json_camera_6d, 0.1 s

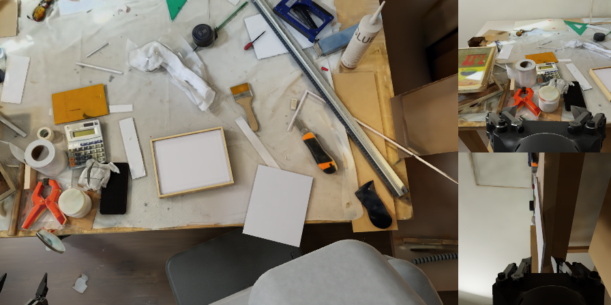R 179 286 1152, -54 -80 26, 1 30 95, 34. L -447 271 916, -1 -62 78, 100 -1 1, 89. Camera 1193, 0 -28 -96
{"right": {"position": [0.179, 0.286, 1.152], "rotation": [0.840, -0.521, 0.155, 0.011, 0.302, 0.953], "gripper": 0.034}, "left": {"position": [-0.447, 0.271, 0.916], "rotation": [-0.003, -0.781, -0.625, 1.000, -0.008, 0.005], "gripper": 0.089}}

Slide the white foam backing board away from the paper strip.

{"right": {"position": [0.172, 0.274, 1.154], "rotation": [0.819, -0.551, 0.161, 0.009, 0.293, 0.956], "gripper": 0.035}, "left": {"position": [-0.447, 0.271, 0.916], "rotation": [-0.003, -0.781, -0.625, 1.000, -0.008, 0.005], "gripper": 0.089}}
